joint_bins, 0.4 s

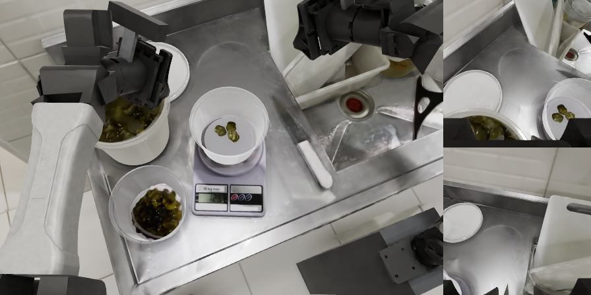R joints 14 92 84 -28 -1 -1, 440 -222 220, 78 21 -59, 25 -97 0, 46. L joints -23 119 118 -47 24 21, 458 79 195, 41 -61 -68, -81 -59 4, 35. Camera 84 99 764, 35 -14 -92, -38 -93 0

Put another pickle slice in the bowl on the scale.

128 128 128 128 128 128 156 135 132 129 129 134 136 123
